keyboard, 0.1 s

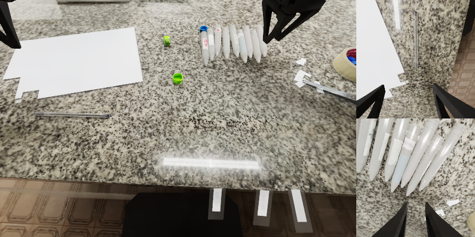R 200 198 315, 2 100 -1, 95 -1 33, 26. L -237 139 170, 0 100 1, -4 1 -100, 69. Base. Camera 258, 0 87 50, 100 -1 0

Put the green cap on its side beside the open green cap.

R> a15 w5 x1 B 0 0 -0.1
